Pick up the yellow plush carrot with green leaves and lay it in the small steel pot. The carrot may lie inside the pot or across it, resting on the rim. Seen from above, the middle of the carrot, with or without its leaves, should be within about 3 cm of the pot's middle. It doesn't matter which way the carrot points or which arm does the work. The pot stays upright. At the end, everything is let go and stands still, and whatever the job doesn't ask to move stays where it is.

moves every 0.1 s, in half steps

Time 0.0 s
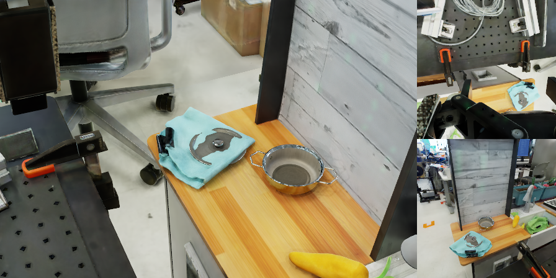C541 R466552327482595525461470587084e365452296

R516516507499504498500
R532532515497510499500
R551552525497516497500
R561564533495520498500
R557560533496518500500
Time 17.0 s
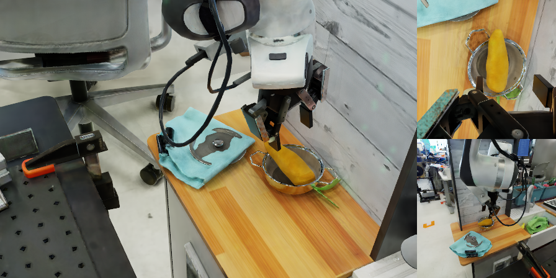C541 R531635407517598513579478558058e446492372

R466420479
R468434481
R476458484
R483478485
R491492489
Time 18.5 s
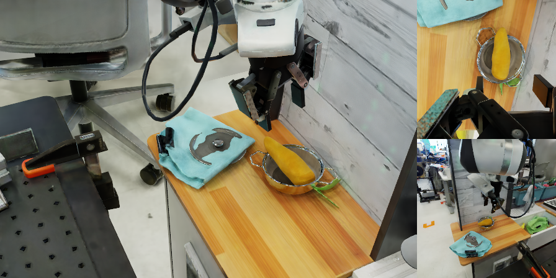C541 R527625404517598511578480559058e440482370

hold
hold
hold
hold
hold
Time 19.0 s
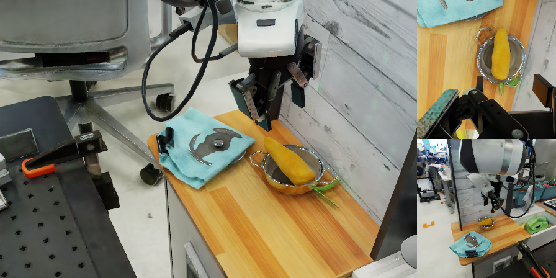C541 R527625404517598511578480559058e440482370

hold
hold
hold
hold
hold
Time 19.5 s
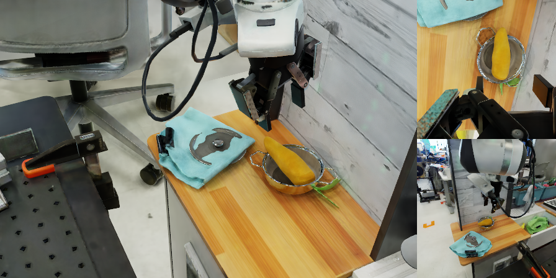C541 R527625404517598511578480559058e440482370

done
